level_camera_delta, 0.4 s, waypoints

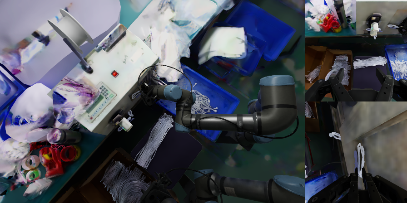R -58 1016 305, -54 80 27, -50 -56 66, 14. L -12 821 -174, -37 87 31, 63 -1 77, 87. Camera 1147, 0 97 23, 100 0 0

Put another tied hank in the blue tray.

R547440455500500500486
